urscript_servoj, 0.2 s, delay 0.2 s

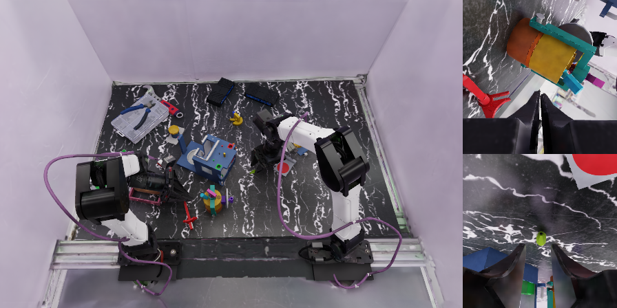R joints 31 117 81 -52 -7 95, 301 -55 30, -3 12 -99, -89 -45 -3, 27. L joints 9 94 38 -49 61 2, 170 182 75, 1 -89 -47, 27 -45 85, 0. Camera -178 29 962, 50 1 -87, -1 -100 -1
servoj([0.5444, 2.0341, 1.4180, -0.9111, -0.1309, 1.6537]) # right
rq_move(175) # right
servoj([0.1635, 1.6334, 0.6578, -0.8610, 1.0588, 0.0335]) # left
rq_move(255) # left

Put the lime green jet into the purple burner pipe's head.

servoj([0.5463, 2.0480, 1.3673, -0.8446, -0.1420, 1.6553]) # right
